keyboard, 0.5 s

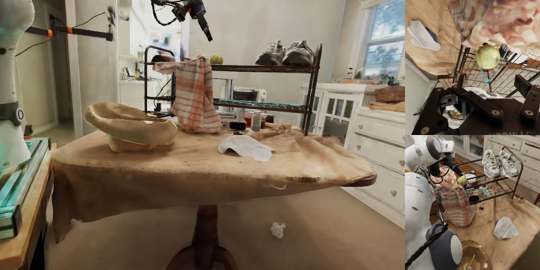R 24 -194 1102, 49 87 -6, 12 0 99, 85. Camera 238, 1 23 97, 100 -6 0

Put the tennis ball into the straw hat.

> f1 w1
